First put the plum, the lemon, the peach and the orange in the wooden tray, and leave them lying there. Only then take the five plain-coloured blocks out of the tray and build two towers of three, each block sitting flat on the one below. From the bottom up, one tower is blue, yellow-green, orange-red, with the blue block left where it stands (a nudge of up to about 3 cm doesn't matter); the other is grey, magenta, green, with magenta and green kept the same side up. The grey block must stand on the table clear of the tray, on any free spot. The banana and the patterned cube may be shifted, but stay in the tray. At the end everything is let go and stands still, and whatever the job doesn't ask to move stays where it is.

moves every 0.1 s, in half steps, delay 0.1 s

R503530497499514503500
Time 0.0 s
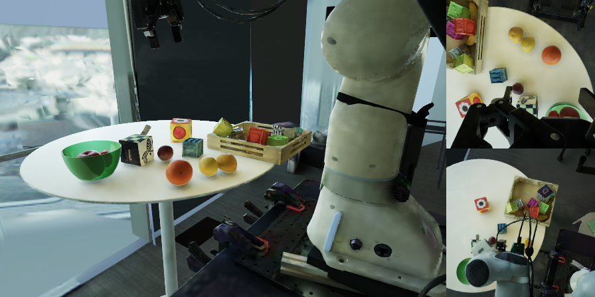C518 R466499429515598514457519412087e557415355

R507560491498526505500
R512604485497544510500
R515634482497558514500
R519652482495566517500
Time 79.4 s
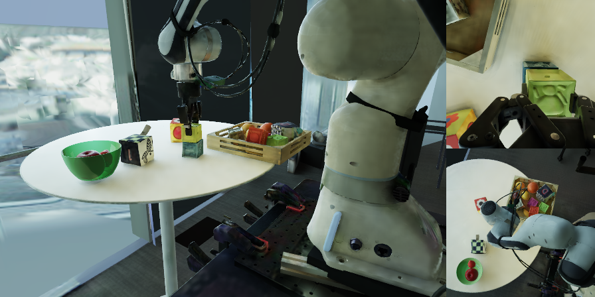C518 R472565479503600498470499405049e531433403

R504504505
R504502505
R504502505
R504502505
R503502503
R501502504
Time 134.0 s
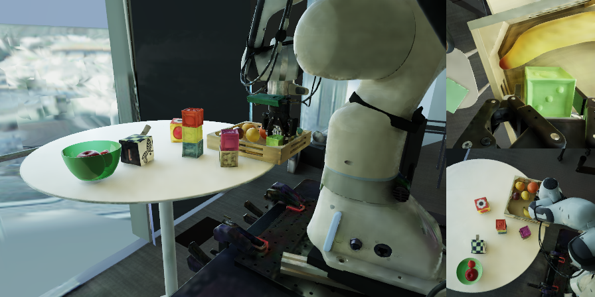C518 R546577489499600500436500577066e546430405

R500500496500500500460
R500500496500500500460
R500500496500500500460
R501502497499500498460
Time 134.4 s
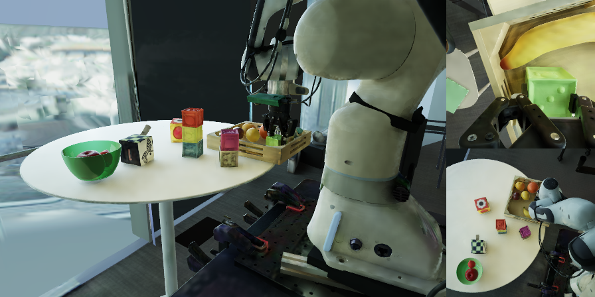C518 R546577488499600500436500577049e546430405

R500502500500500500460
R500502500500500500460
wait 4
R500472500500488500490
R500444500500478500490
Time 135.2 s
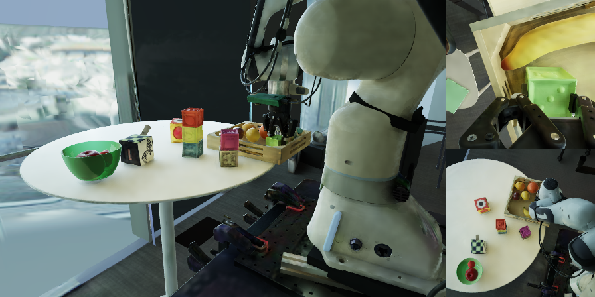C518 R546577488499600500436500577049e546430404

R497400497500464500490
R495364493499454498490
R476344475499446498490
R457338458501442497490
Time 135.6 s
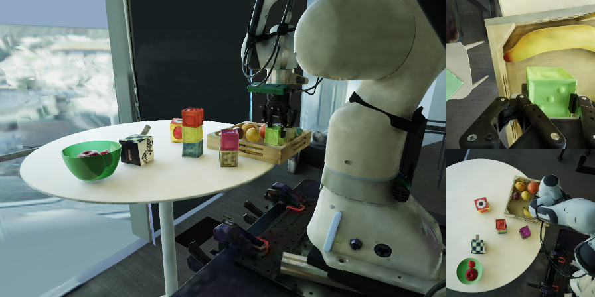C518 R544566488499600500425499566049e548426398

R424372432501438497490
R399406412500436496490
R381450399499436496490
R376478397500436496490
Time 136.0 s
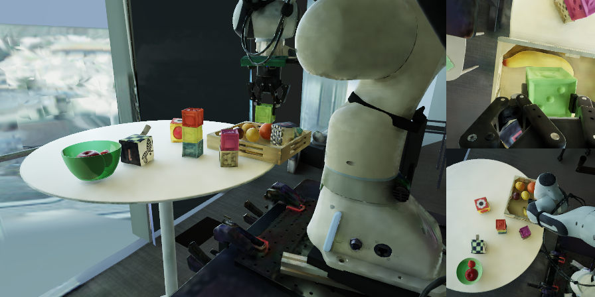C518 R531547480498600500409498540049e551419382

R391494408500442496490
R407498421500448496490
R430496443502456495490
R444494459503464497490
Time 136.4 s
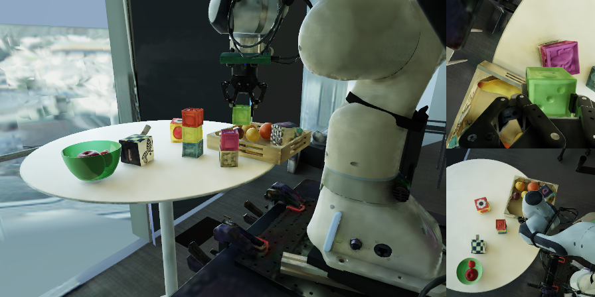C518 R512547465498600498401498513049e550417374

R458492473505470496490
R467492480505476496490
R482492492506482498490
R494492500506488498490
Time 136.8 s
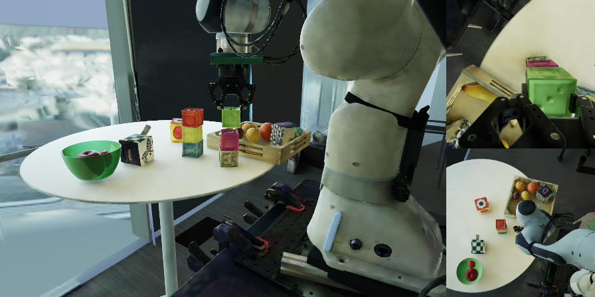C518 R504547459499600497400499499049e550416371

R501492508506494498490
R504492511506496498490
R505492513506496498490
R505492513506496498490
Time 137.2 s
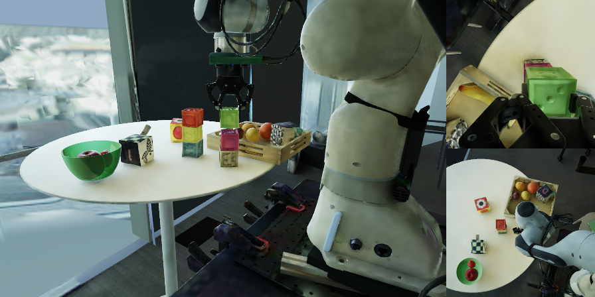C518 R503547458499600498400499497049e550416371

R504494511
R503496508
R502498506
hold
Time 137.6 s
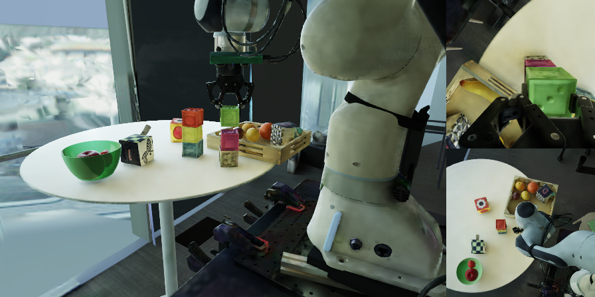C518 R503546459500600500400500495049e550416370

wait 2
R503506501
R501512502
R500514500
R500518500499502498490
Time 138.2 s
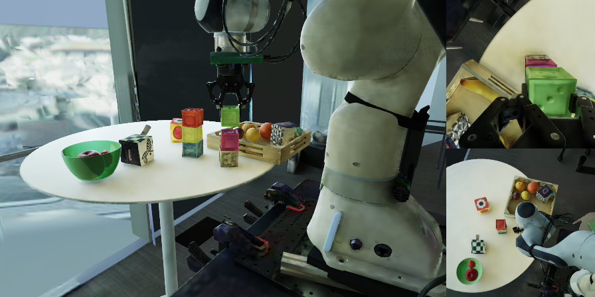C518 R504546459500600500400500495049e550416370

R500522500
R499522503
R497524503
R497524503
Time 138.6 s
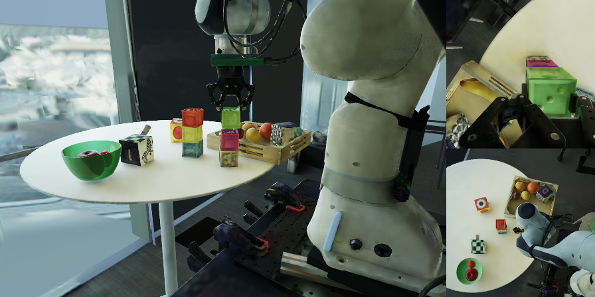C518 R504547459500600500400500495049e550416371

R497524503
R497522503
R497520503
R497520503
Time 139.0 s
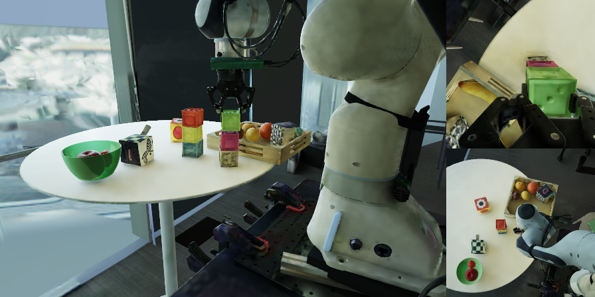C518 R504549459500600500400500495049e549417372

R497516503
R497514503
R497512503
R497510503
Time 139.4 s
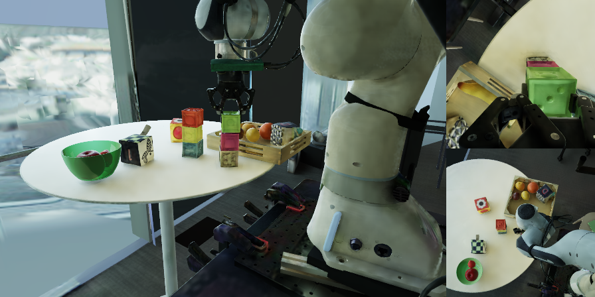C518 R504550459500600500400500495049e549417373

R497510503
R497510503
R497506503
R497502503
R497500503
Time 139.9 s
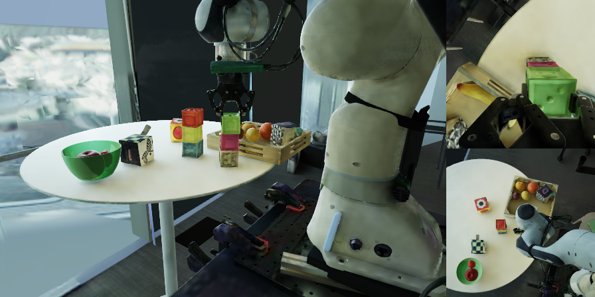C518 R504552459500600500400500495049e548417374

R496500501
hold
hold
hold
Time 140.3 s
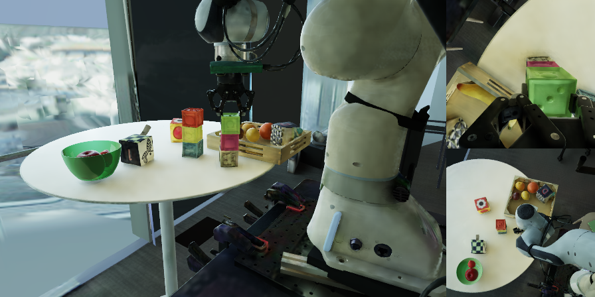C518 R504552459500600500400500496049e548417374

R497500499498502501522
R497500499498502501522
R499500498498500501522
R499500498498500501514
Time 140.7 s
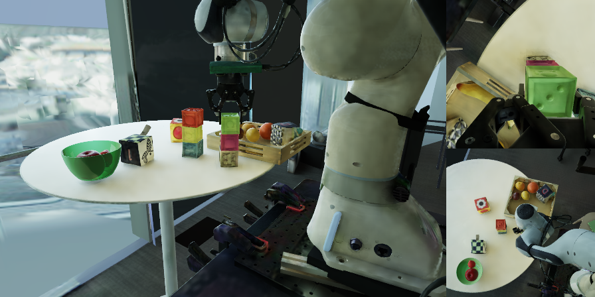C518 R504552460500600500400500497061e548417374

R499498496498500501505
R499498496
R500498496
R500498496
R500498496
R500498496
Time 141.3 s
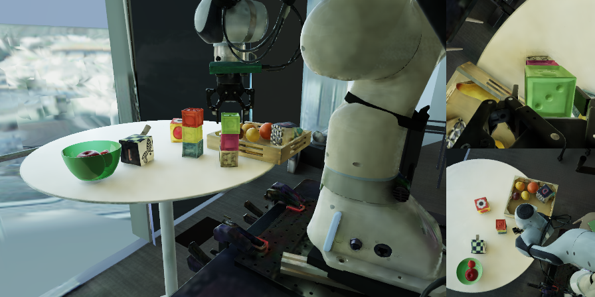C518 R504552460501600500400501497071e548417374

hold
hold
R499466498
R500436500
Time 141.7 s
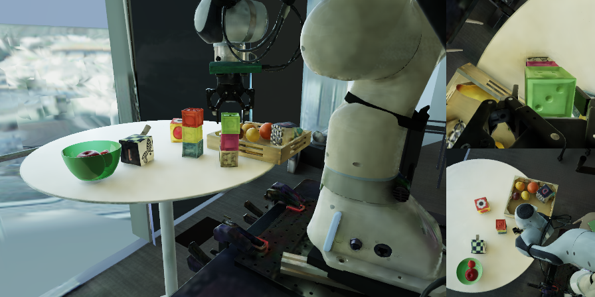C518 R504552459501600499400500497071e548417374

R502406495
R507388489
R514388474
R520394463
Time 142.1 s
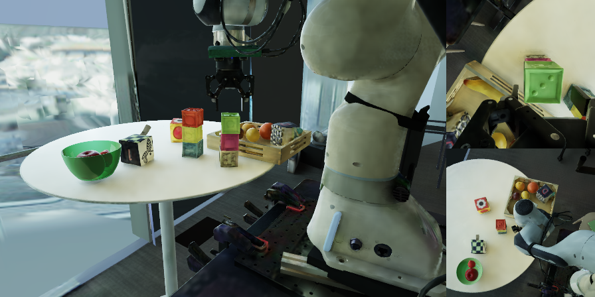C518 R504540459501600498400500497071e551416368

R520428467
R515460477
R512488485
R509506490
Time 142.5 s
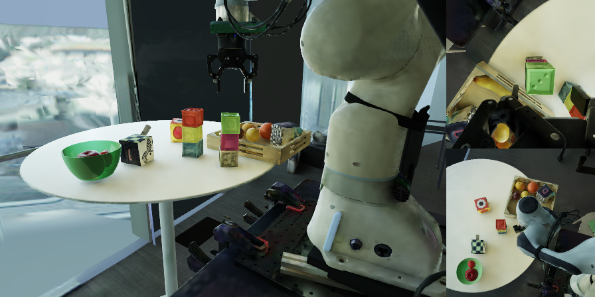C518 R505528456500600499400500497071e556415359

R508510493
R508508497
R505502502
R502498506
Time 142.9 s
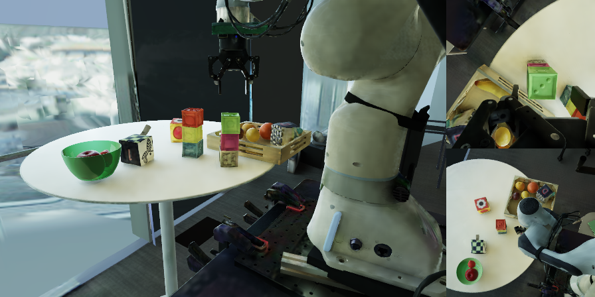C518 R506529454500600497400500497071e557415358

R500496506
R502496506
R503498503
R503500503
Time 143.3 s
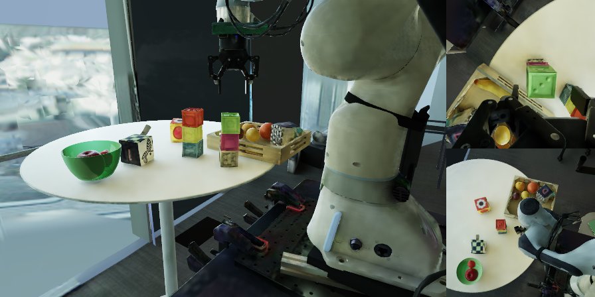C518 R506529455500600499400500497071e557415358

hold
hold
hold
hold
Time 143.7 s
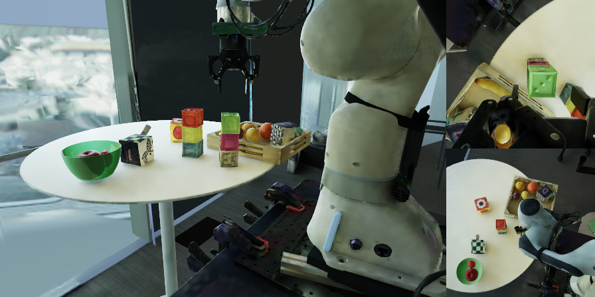C518 R506529455500600499400500496071e557415358

hold
hold
hold
hold
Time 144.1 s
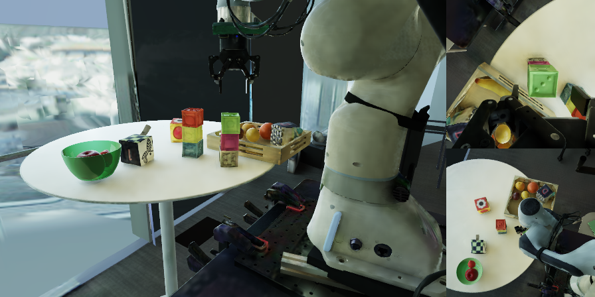C518 R506529455500600499400500496071e557415358

hold
hold
hold
hold
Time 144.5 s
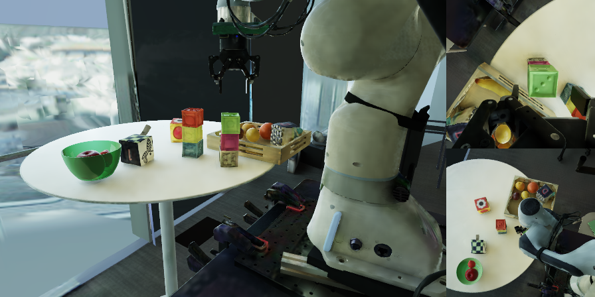C518 R506529455500600499400500497071e557415358

hold
hold
hold
hold
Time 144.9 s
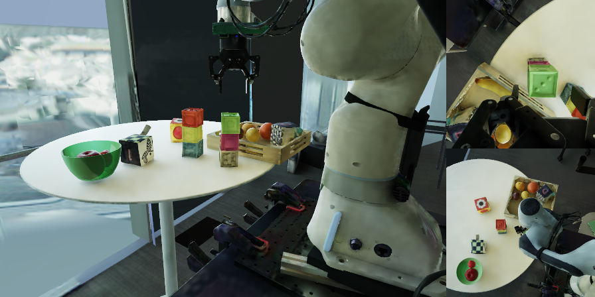C518 R506529455500600499400500497071e557415358

done
